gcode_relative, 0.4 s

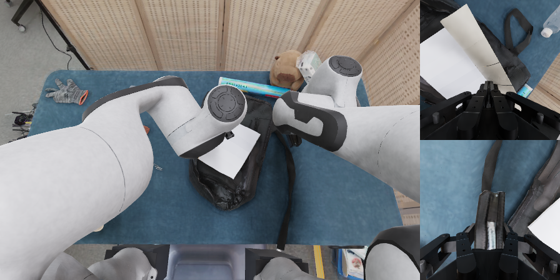R 488 -273 129, 0 1 -100, -26 97 1, 42. L 470 -21 185, 34 1 -94, 81 51 30, 1. Camera 148 -8 853, 36 2 -93, 6 -100 0

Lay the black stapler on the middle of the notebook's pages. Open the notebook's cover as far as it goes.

T1 G91 G1 X-15.7 Y52.3 Z0.4 A0.1 B0.3 C-4.7 S1.6
T2 G91 G1 X20.9 Y32.7 Z-1.8 A-6.9 B4.6 C13.2 S0.3
